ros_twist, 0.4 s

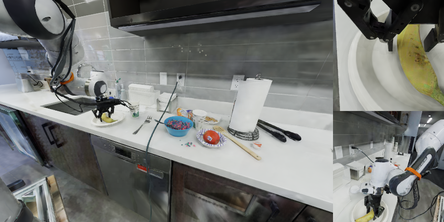R 436 428 13, 0 17 -98, 100 -2 0, 57. Camera 165 -393 402, 70 59 -40, 65 -76 1

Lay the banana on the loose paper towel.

twist: {linear: {x: 0.000, y: 0.000, z: 0.001}, angular: {x: 0.00, y: 0.00, z: 0.00}}
gripper: {position: 0.055}
